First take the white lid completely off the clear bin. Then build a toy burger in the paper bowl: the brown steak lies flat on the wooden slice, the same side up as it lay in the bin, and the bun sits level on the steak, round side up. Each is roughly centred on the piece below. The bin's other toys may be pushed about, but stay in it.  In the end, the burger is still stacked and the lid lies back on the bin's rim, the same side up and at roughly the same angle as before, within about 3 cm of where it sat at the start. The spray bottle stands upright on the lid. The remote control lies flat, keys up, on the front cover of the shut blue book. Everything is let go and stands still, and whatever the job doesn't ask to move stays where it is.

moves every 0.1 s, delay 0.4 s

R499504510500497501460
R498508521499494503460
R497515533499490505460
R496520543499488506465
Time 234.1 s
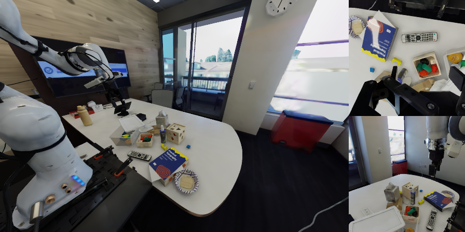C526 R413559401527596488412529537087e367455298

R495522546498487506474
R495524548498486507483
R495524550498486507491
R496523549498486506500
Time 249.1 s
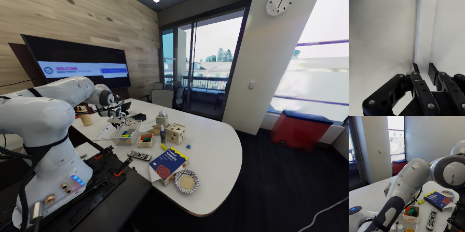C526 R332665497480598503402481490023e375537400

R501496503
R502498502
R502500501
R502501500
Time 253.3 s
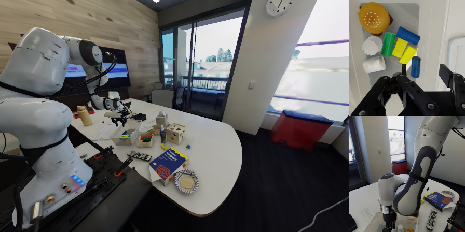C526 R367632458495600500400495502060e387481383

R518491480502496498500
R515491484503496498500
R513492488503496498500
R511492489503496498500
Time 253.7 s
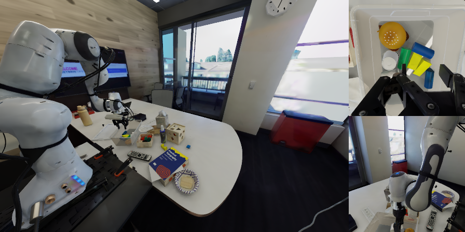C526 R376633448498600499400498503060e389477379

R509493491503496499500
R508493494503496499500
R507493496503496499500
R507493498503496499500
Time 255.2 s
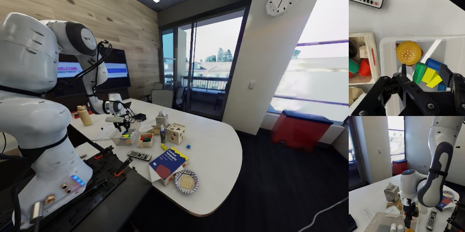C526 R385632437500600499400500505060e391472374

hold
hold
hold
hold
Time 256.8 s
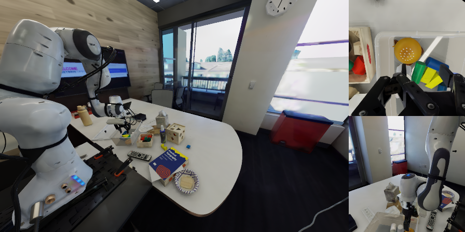C526 R384639438500600501400500502060e392478379

R501528504
R501519501500501499500
R501517501
R502517501
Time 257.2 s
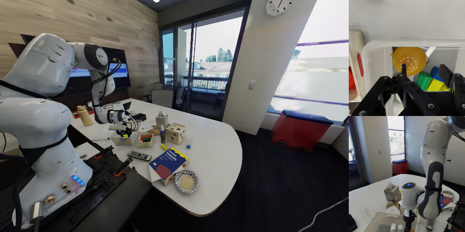C526 R385652438499600500400499502060e392487387

R500516501
R497514501
R491512500
R484512499
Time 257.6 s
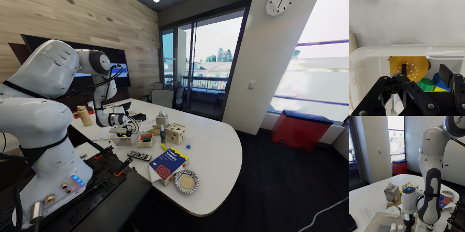C526 R384658437499600500400499503060e391493390

R479511497
R477511496
R480510495
R484509494
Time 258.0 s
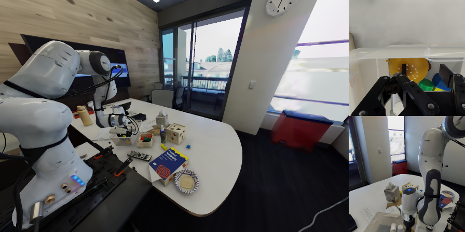C526 R383658438498600501400498503060e391493390

R492500492498500499500
R499491491497500499500
R507485493497500499500
R513478495
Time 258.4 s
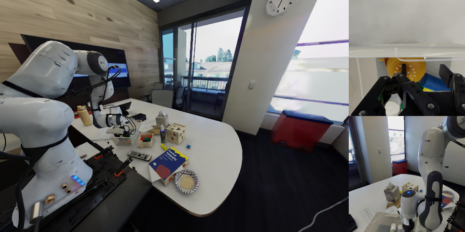C526 R377658438499600502400499502060e387493391

R516482498498499499528
R517487498498497499528
R514494497498495499526
R509497495498496499517
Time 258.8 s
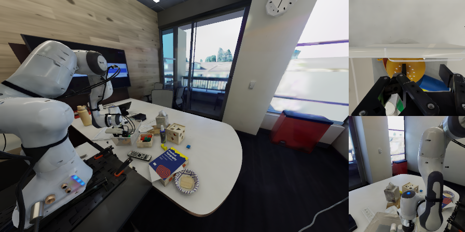C526 R376658438498600501400498502060e386493390

R507500496498495499508
R506502497498494499500
R505502498498494499500
R505501497498496499500
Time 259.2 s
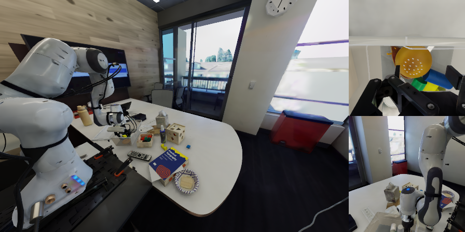C526 R380655439499600502400499501083e389491389

R505500497498498499500
R505500496
R505499496
R504499496
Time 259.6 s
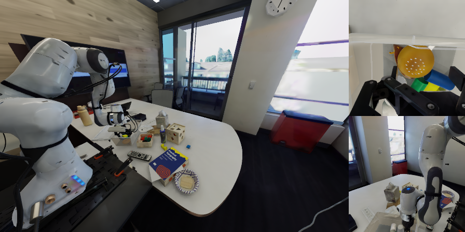C526 R380655439499600502400499498087e390491389

R504499496
R504499496
R504499496
R503499497
R502498498
R502498499
R501497500
R501497501
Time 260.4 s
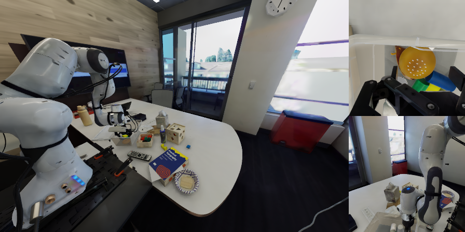C526 R381655439499600501400499497087e390491389

R501498501
hold
hold
hold
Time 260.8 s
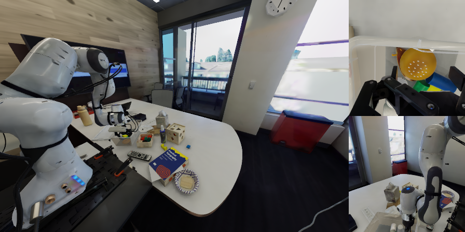C526 R382655438499600500400499496087e390491389

hold
R501510503501497498500
R502519506501495497500
R502527506502495498500
R499534507502496499500
R497533507
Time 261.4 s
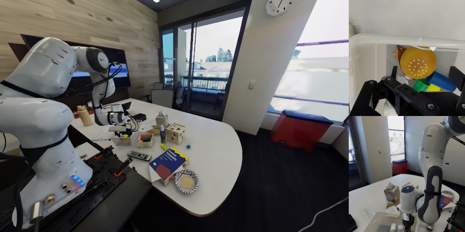C526 R382654438500600500400500496087e390490389

R498531507502499500500
R498523507502499499460
R498516508502499499460
R498511508503499499460
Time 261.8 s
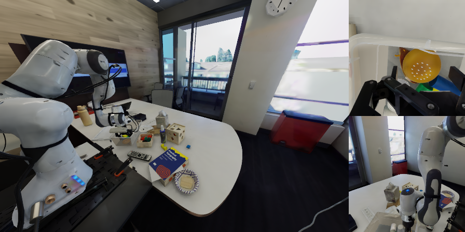C526 R383658438501600499400501493087e389493390

R497509507503500500460
R497509506502500500460
R497509505502500500460
R496494499501500501460
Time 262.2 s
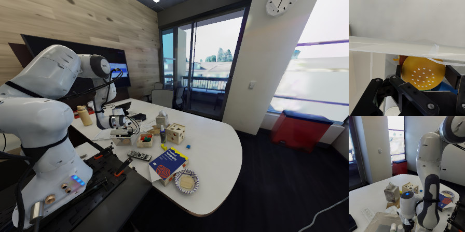C526 R383663438502600499400501492074e388497393

R494480493499501503490
R494458493499501503490
R494437494498502502490
R498418495
